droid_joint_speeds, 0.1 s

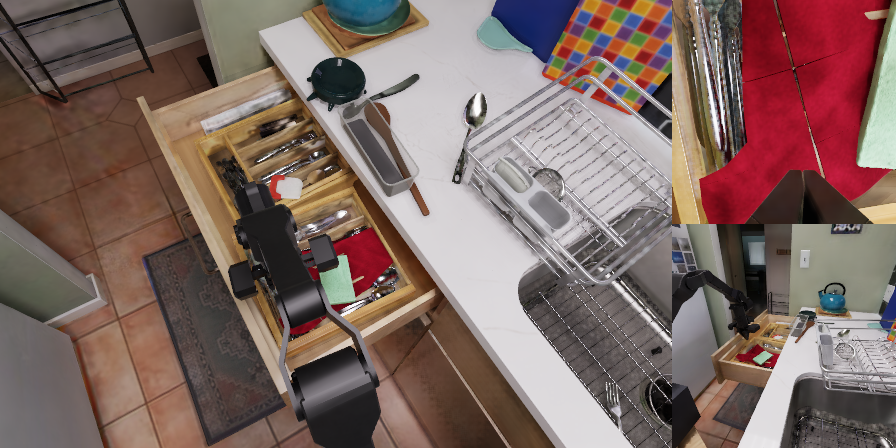R joints -7 135 101 -51 7 4, 80 456 218, 13 7 -99, 97 -20 11, 0. Camera -9 150 982, 25 42 -87, 87 -50 1

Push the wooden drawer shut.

[0.77, -0.57, -1.00, 0.58, 0.44, 0.28, 1.00]
